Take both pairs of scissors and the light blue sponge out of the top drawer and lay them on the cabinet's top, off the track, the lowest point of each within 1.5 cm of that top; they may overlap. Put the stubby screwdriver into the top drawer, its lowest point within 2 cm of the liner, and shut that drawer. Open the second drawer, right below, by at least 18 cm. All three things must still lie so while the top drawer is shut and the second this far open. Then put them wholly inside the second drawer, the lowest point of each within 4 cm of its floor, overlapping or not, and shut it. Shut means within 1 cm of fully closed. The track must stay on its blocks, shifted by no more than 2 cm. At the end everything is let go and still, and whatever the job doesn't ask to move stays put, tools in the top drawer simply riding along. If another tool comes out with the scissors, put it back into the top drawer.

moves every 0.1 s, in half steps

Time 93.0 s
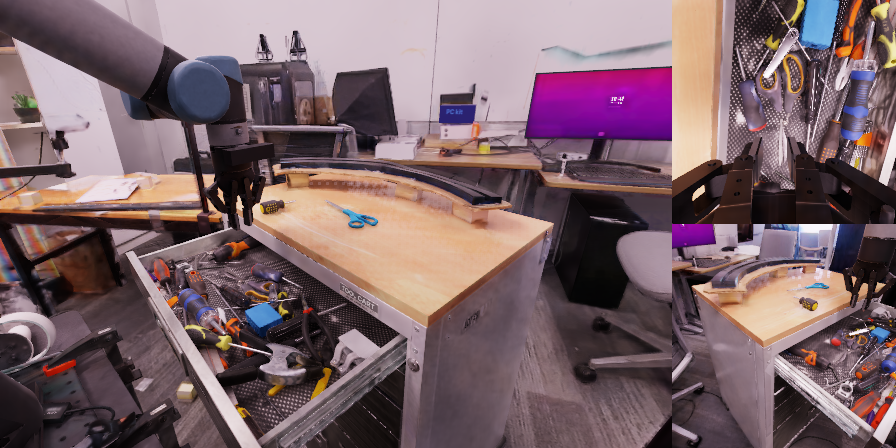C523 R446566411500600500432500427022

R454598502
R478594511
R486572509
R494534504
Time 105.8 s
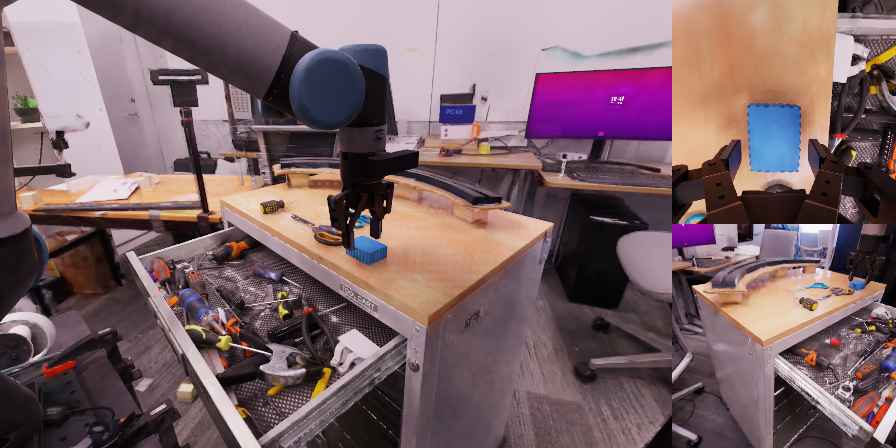C523 R509564386500600500423500436058

R477458527500520500500
R458470548500538500500
R429482581500562500500
R412486598500574498500
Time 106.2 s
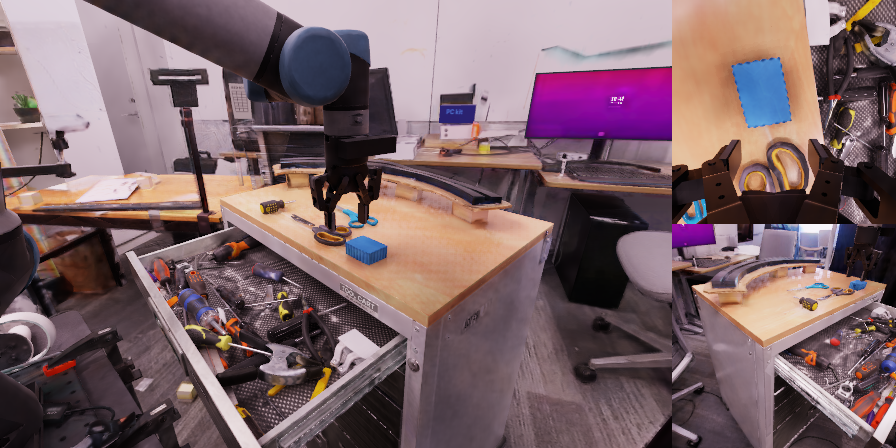C523 R500559396499600500409499458058

R400490610500584498500
R398488610500586498500
R400488610500586500490
R400486612500586500490
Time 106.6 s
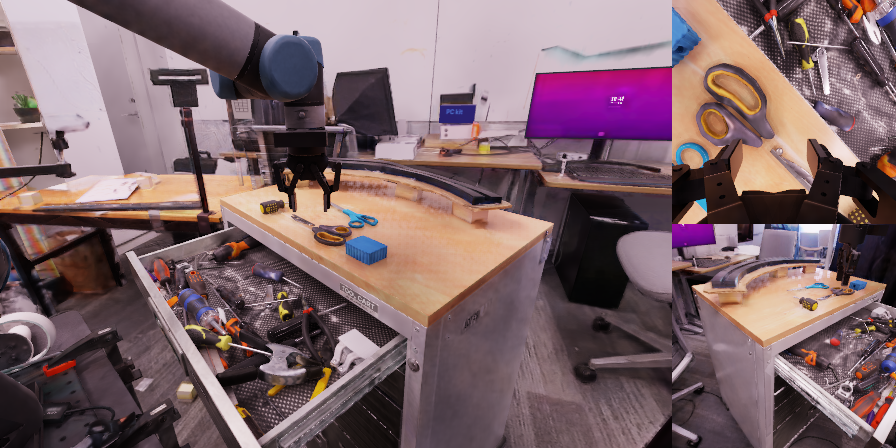C523 R482558416499600500401499512052

R402488612500586498492
R400488612500586498500
R404490608500582498500
R408490606502580500500
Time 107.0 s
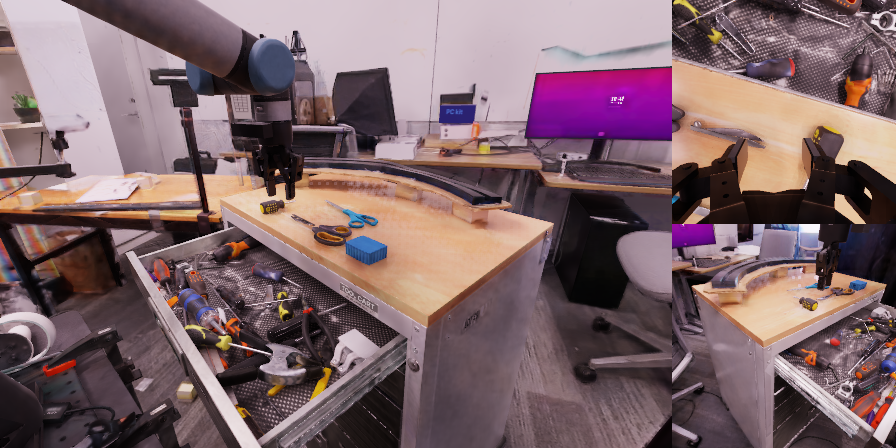C523 R463557435500600500421500561048

R431494581500560500500
R448494560500544500500
R477496527500520500500
R490498512502510500500
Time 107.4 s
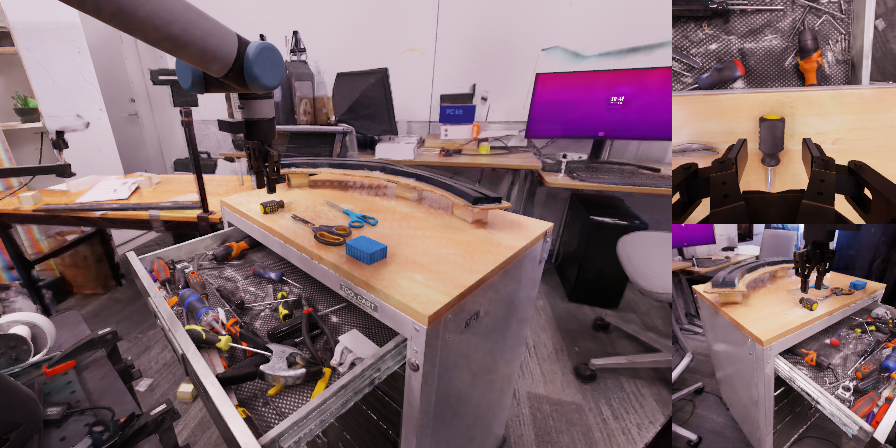C523 R455556445499600500439500579048

hold
hold
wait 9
R504516500500504498500
R508536500500508498500
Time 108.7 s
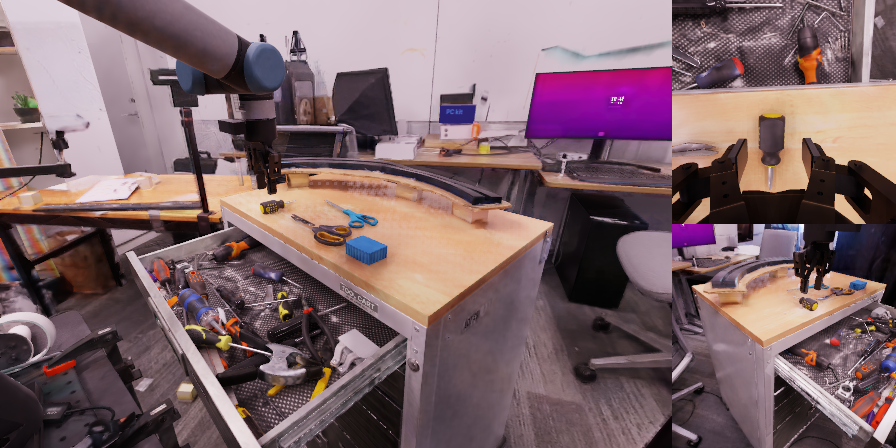C523 R455558445500600501440500580048

R508556498498508500500
R504562498
R500552498
R500540498
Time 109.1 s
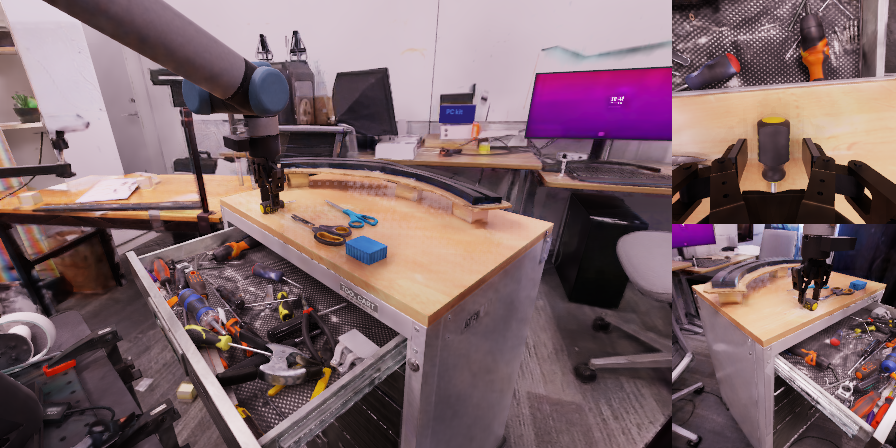C523 R456566445500600500442500582048

R498524496
R498516496
R498510496
R498508498
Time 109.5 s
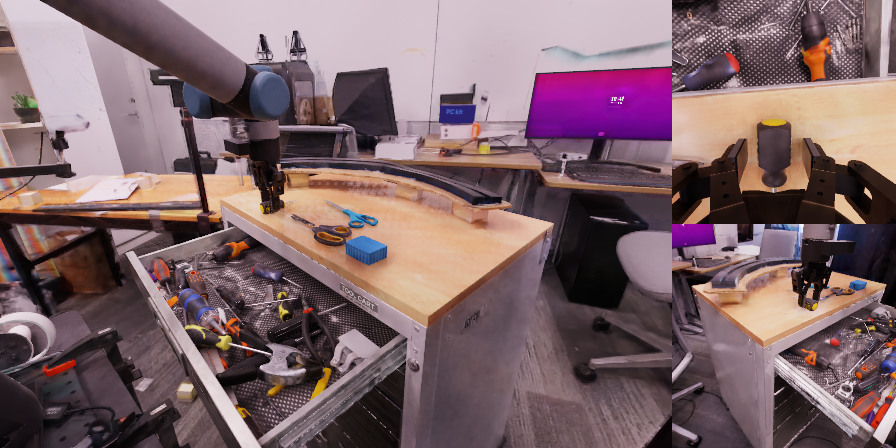C523 R456567445500600500442500582048

R498506498500500500460
R498506498500500500460
R498504498500500500460
R500500500498500500471
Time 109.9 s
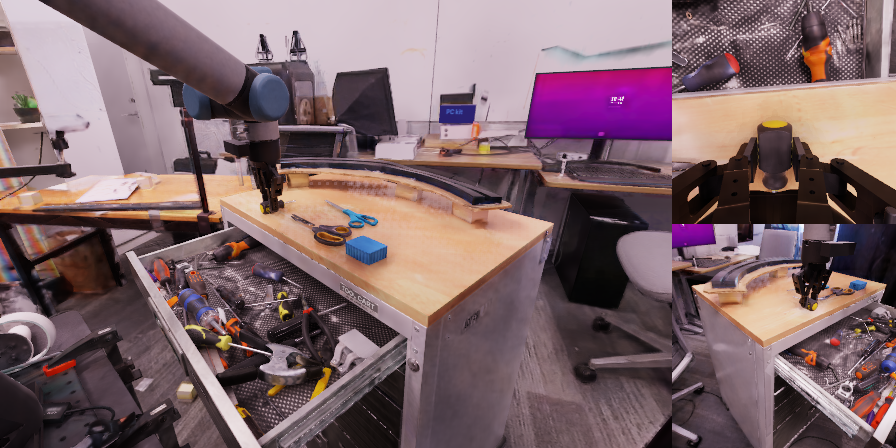C523 R456568445500600500442500582028

R500500500500500500472
R500500500500500500472
R498480498
R496460496
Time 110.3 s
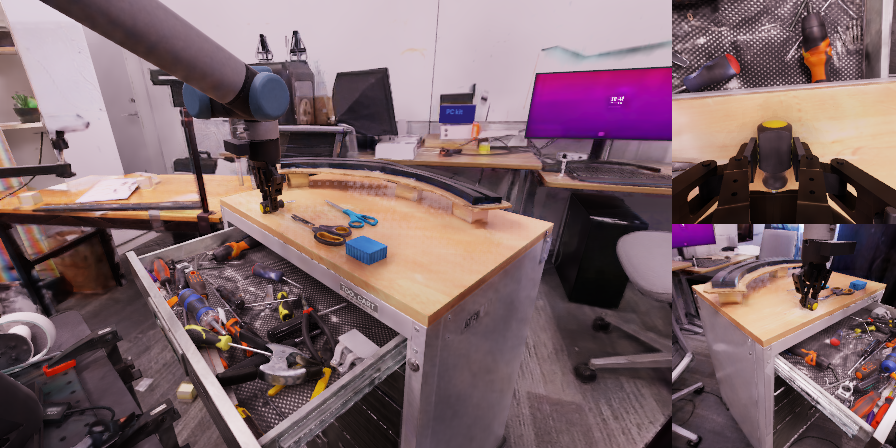C523 R456567445500600500442500582028

R479458475500488500490
R464470455500476500490
R439486420500456500490
R424494401502446500490
